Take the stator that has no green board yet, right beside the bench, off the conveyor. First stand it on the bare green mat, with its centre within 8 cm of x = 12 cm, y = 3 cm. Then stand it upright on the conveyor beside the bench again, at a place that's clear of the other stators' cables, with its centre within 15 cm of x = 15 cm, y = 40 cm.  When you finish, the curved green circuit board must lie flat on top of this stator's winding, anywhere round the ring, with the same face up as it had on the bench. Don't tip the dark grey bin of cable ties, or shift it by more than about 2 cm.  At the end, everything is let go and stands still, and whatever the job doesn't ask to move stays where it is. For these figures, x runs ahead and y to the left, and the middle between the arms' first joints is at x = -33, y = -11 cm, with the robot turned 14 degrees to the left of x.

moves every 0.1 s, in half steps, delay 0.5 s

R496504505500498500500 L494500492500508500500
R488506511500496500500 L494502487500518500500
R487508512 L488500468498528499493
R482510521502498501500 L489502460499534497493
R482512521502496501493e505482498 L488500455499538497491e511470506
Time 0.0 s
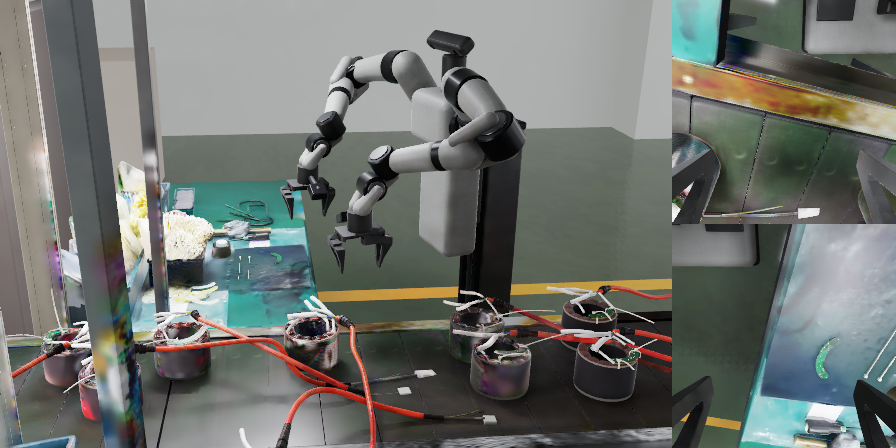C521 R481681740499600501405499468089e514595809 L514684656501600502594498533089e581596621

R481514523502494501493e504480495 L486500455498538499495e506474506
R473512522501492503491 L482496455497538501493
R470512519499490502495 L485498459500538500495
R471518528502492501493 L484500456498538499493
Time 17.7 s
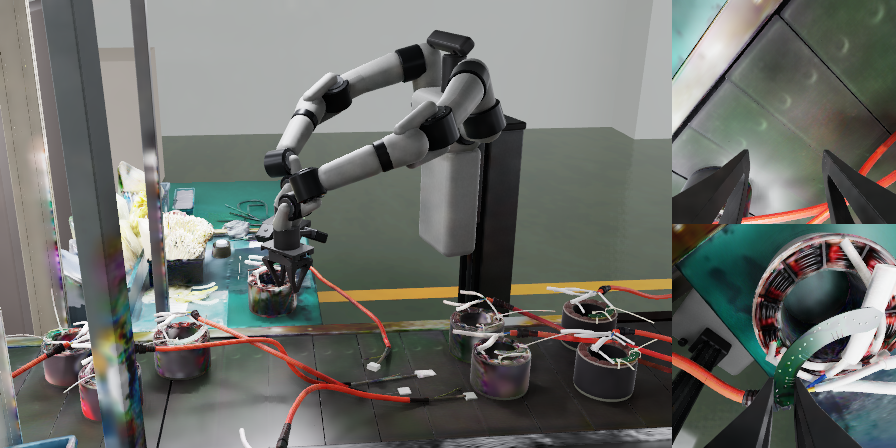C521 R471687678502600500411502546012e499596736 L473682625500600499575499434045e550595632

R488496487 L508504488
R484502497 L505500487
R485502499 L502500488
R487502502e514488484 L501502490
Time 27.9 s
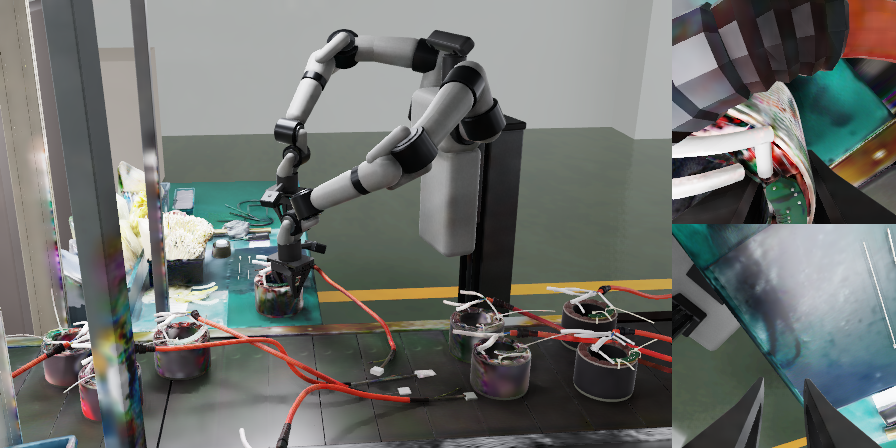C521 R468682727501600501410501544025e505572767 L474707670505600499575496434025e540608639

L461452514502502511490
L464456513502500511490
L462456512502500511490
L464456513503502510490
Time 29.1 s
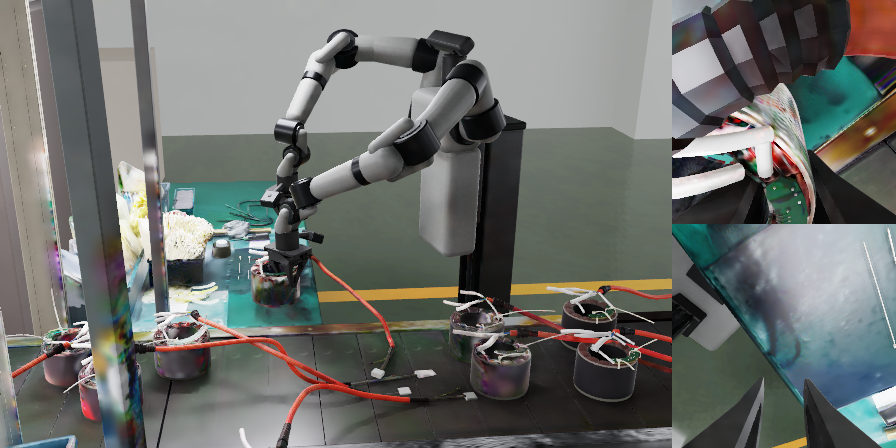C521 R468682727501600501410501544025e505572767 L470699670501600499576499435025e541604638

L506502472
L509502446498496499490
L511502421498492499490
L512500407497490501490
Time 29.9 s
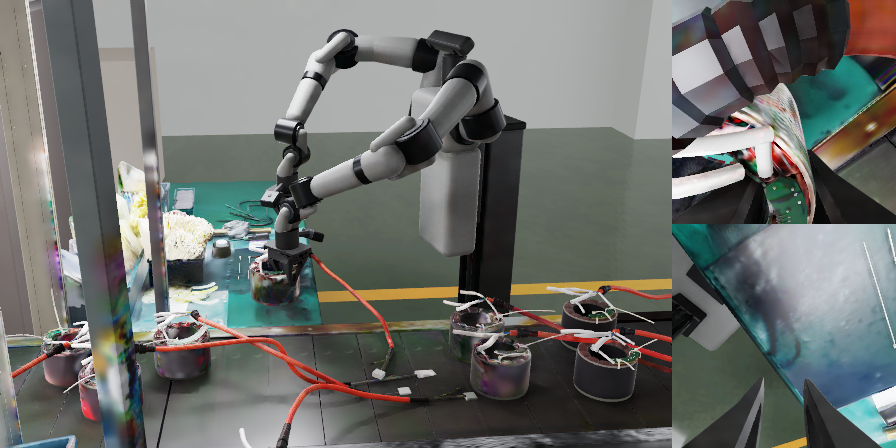C521 R468682727501600501410501544025e505572767 L472699665501600501576500435025e543603636

L507494426499494502490
L507496420497492501490
L510496412497490501490
L511496415497490501490
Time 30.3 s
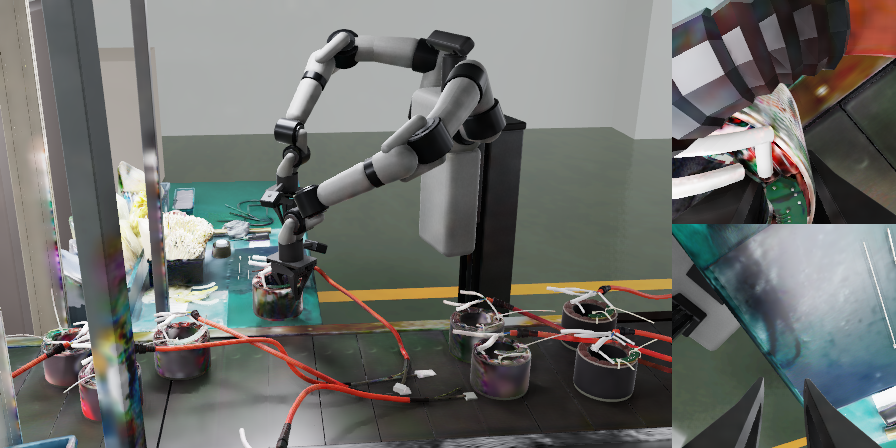C521 R468682727501600501410501544025e505572767 L475699648502600500580499440025e548602633

L511496415498492499490
L511498417500492500490
L511498421499492502490
L513504422499492502490
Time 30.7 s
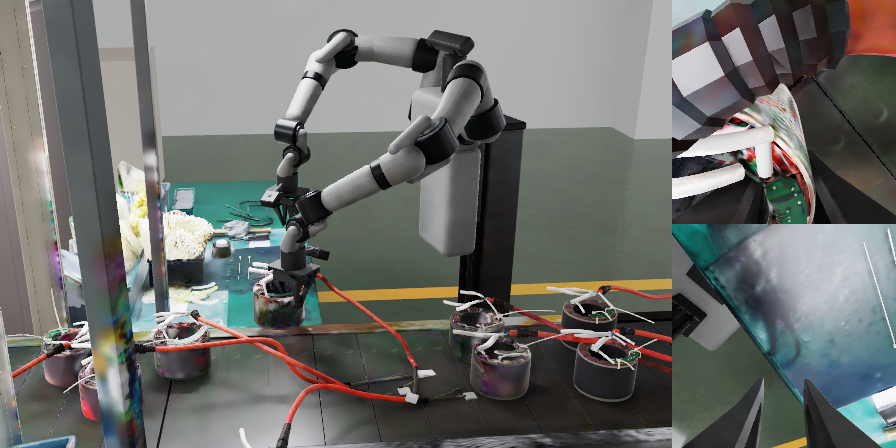C521 R468682727501600501410501544025e505572767 L476700636501600501582499442025e550602631

L514508426500492500490
L509508446498492499490
L508516460
L504518472
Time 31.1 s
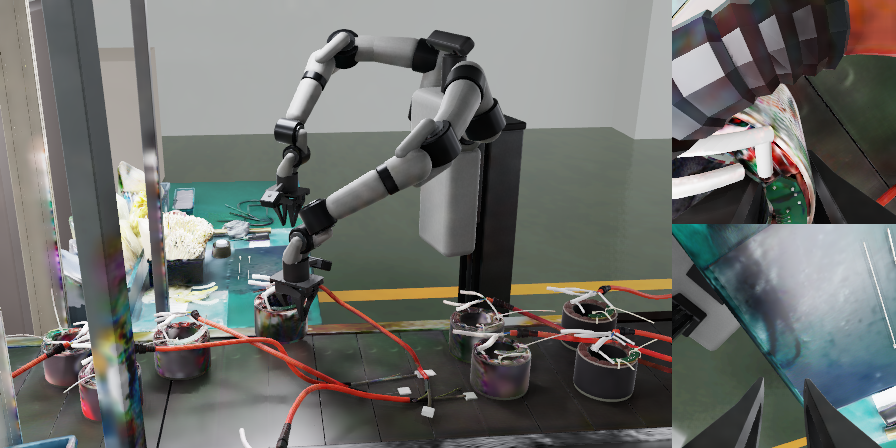C521 R468682727501600501410501544025e505572767 L479700621501600500584499446025e551603630

L500514481501498503490
L501514490
L498512493
L500512489
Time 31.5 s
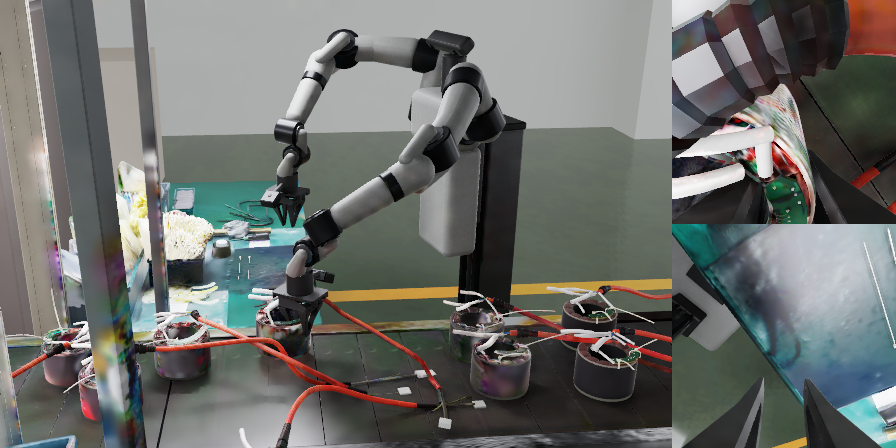C521 R468682727501600501410501544025e505572767 L481703610502600499586498449025e550606630

L502506488
L504508489
L508512490
L510514491
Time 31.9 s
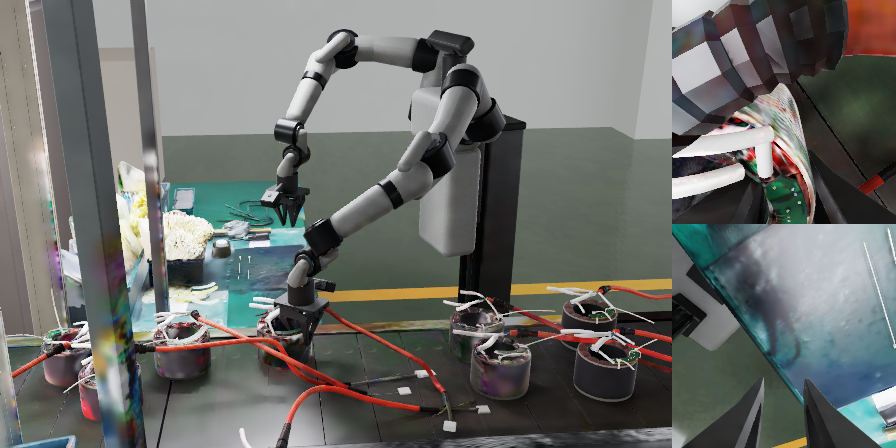C521 R468682727501600501410501544025e505572767 L481707610501600500586499449025e548609631

L512518491
L513518492
L515520495
L517524495
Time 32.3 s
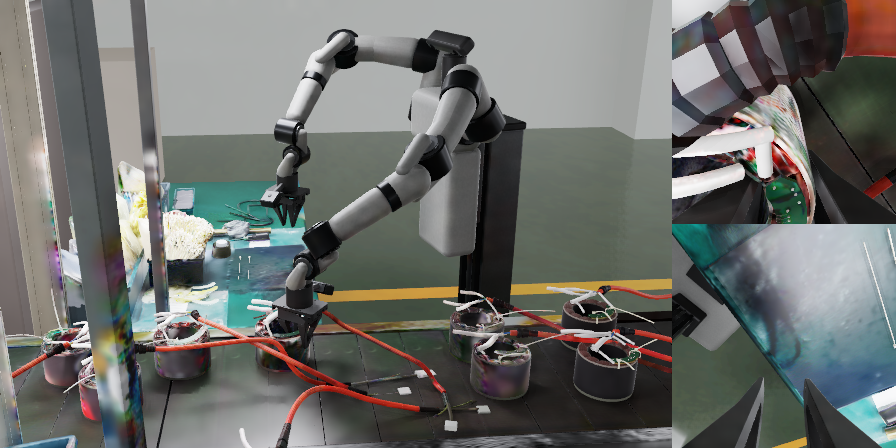C521 R468682727501600501410501544025e505572767 L480708609500600500586500449025e547610632

L517524495
L518524498
L520524499
L520524497
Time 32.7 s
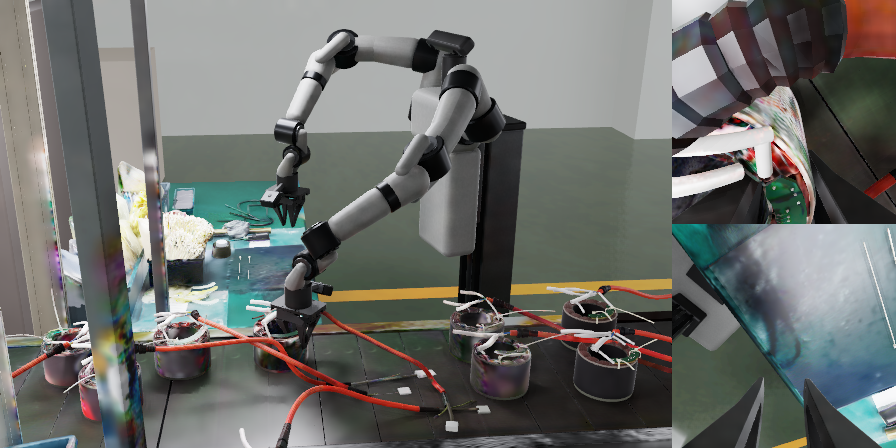C521 R468682727501600501410501544025e505572767 L479708609499600500586501449025e547611632

L521524495500498494490
L520524497
L520522499e508512494
L522522499e511512493
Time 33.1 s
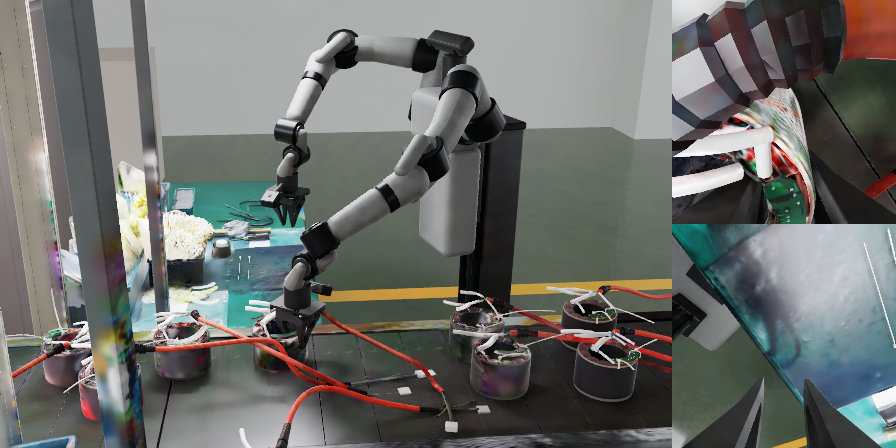C521 R468682727501600501410501544025e505572767 L479708608499600500586501449025e546611632

L518518498
L521520495498498495490
L519518494
L517516495
L516516497
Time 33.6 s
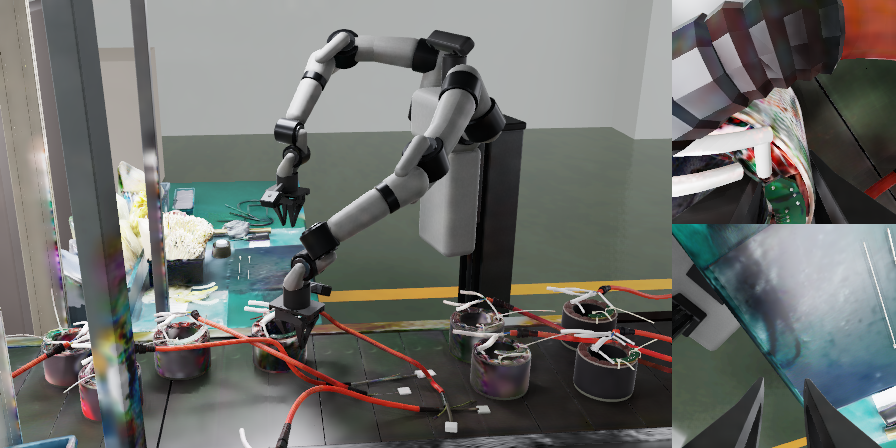C521 R468682727501600501410501544025e505572767 L478708608498600501586502449026e546611632

L516516497
L516516497499498496521
L517514495499498496521
L520516497498500493519
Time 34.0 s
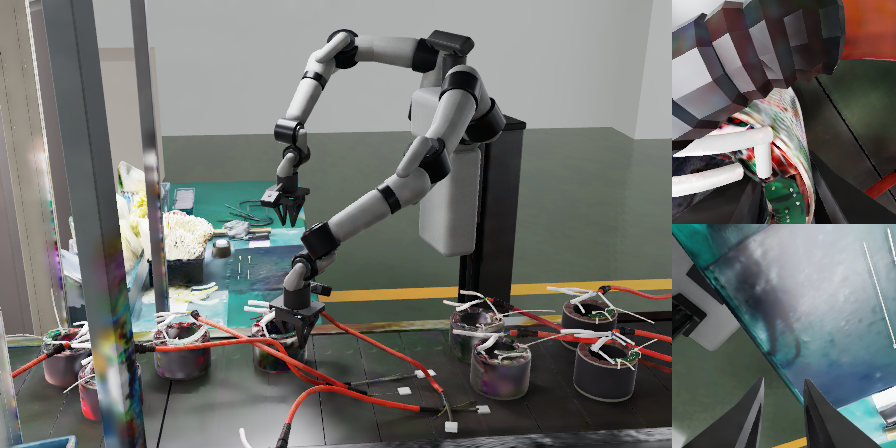C521 R468682727501600501410501544025e505572767 L478708608498600500586502449026e547612632

L517512500500502494500
L515508499
L511506498
L507502498
L504482499
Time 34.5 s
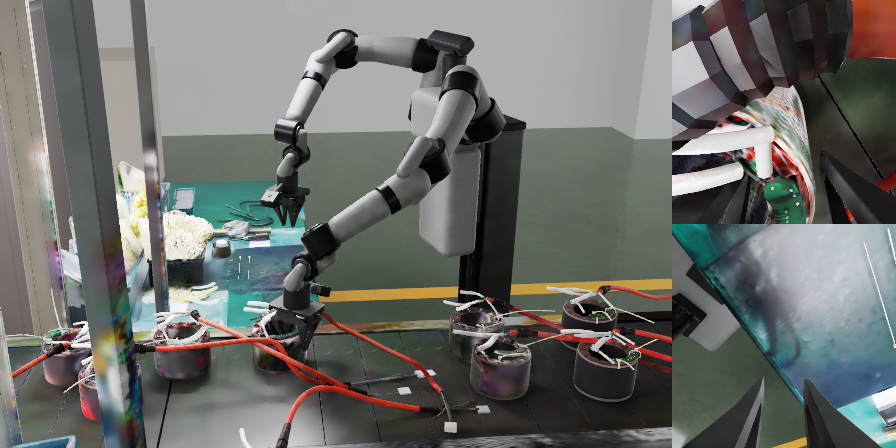C521 R468682727501600501410501544025e505572767 L478708608498600500587502450045e547612632

L503462497
L501432496
L496408492
L493400489
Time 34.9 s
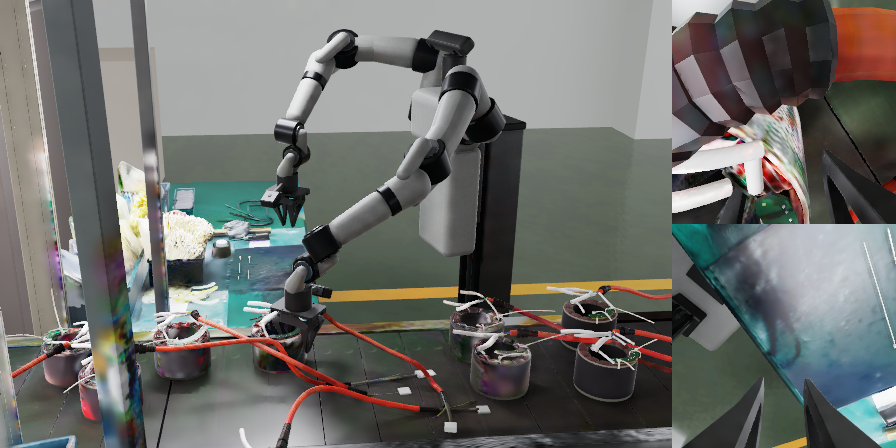C521 R468682727501600501410501544025e505572767 L479709608499600501586501450045e548612631

L494404492
L498428495
L497448497
L500474500
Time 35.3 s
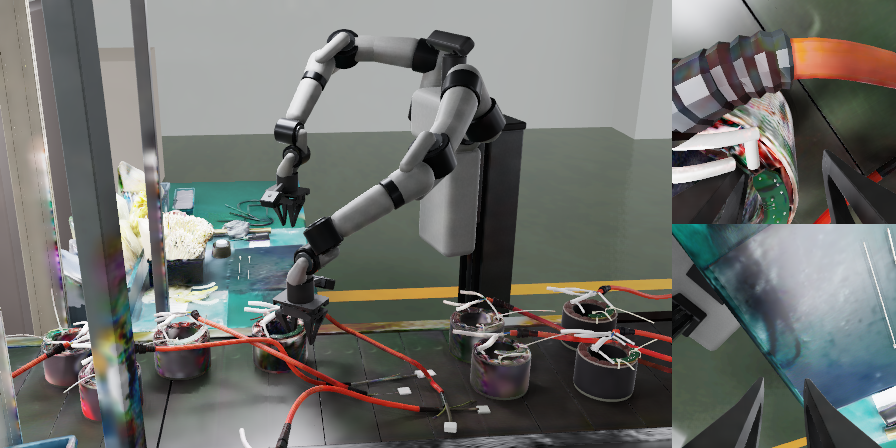C521 R468682727501600501410501544025e505572767 L481700609501600502586500449046e550606630

L499490502
L499496502
L499496502
hold
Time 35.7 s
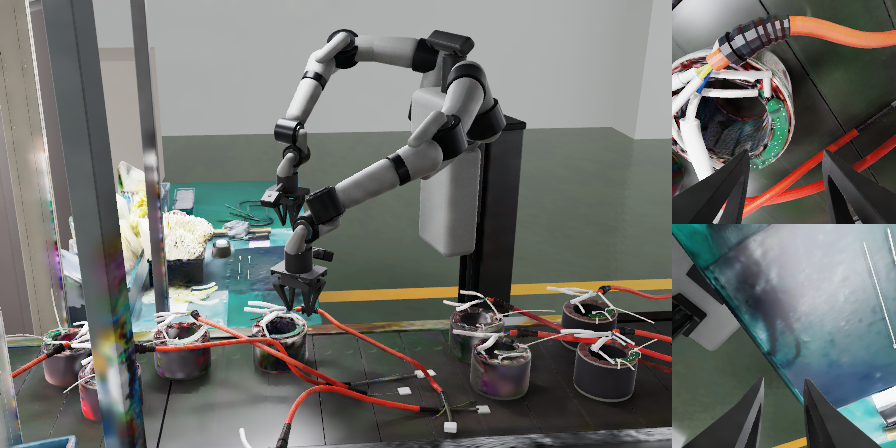C521 R468682727501600501410501544025e505572767 L480686608500600501587500450046e554598628

hold
L499496502
hold
hold
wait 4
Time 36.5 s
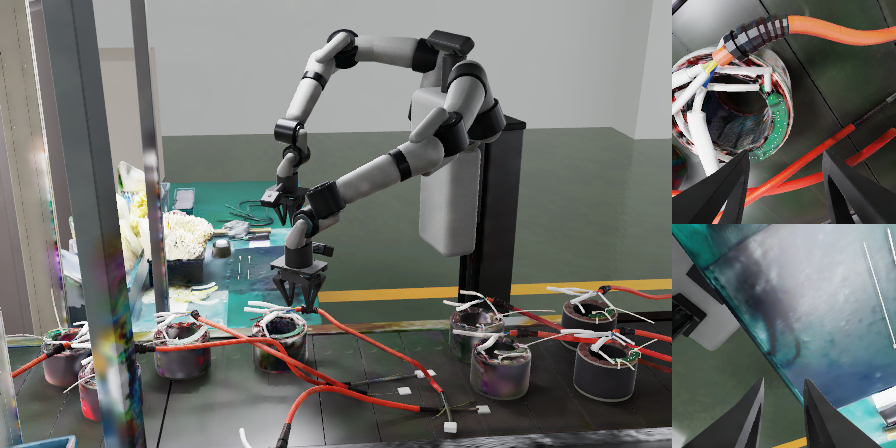C521 R468682727501600501410501544025e505572767 L480684608500600501586500450046e555597628

hold
hold
hold
hold
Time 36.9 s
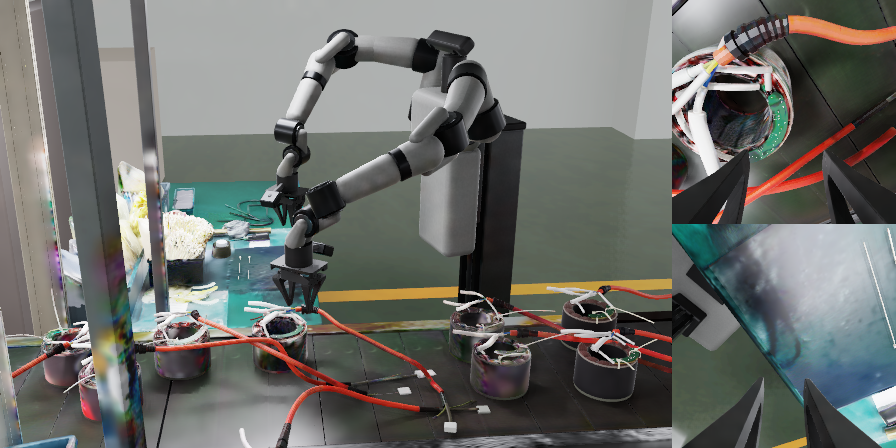C521 R468682727501600501410501544025e505572767 L480684608500600501586500450046e555597628

hold
hold
hold
hold
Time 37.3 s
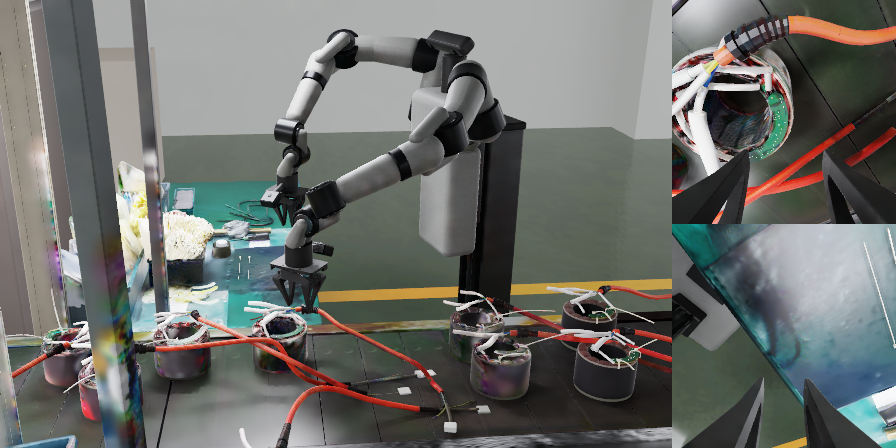C521 R468682727501600501410501544025e505572767 L480684608500600501586500450046e555597628

hold
hold
hold
hold
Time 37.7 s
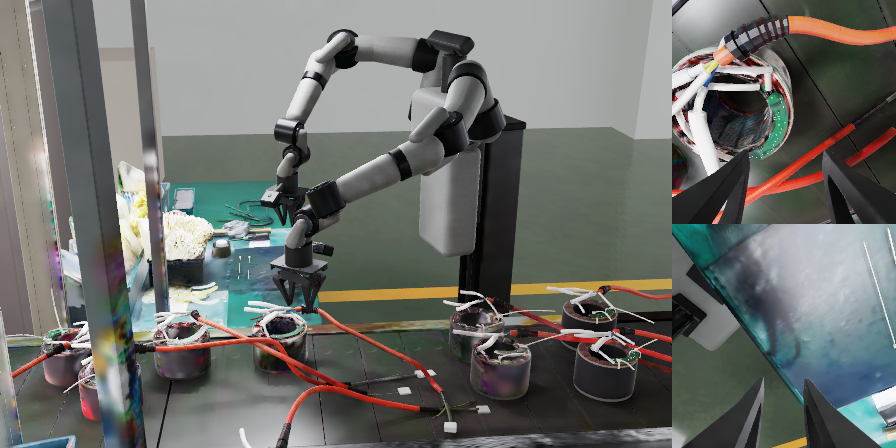C521 R468682727501600501410501544025e505572767 L480684608500600501586500450046e555597628

done
